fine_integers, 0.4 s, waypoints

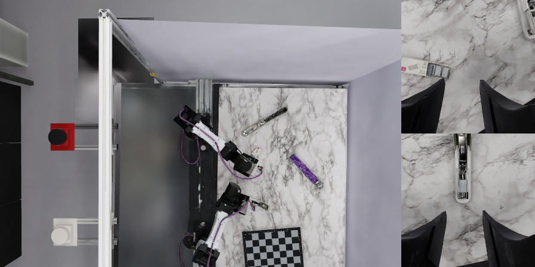R 208 -65 87, 66 -16 -73, -21 -98 2, 48. L 235 122 121, 58 -42 -70, -50 -86 10, 47. Camera 52 286 1995, -3 0 -100, 100 1 -3
20811,-6547,8744,28209,-2903,10999,4846,23481,12190,12059,25808,-6373,10383,4747

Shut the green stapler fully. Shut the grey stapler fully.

21083,-6545,9634,28011,-3128,11444,4894,23777,19219,12365,28168,-735,11627,4768
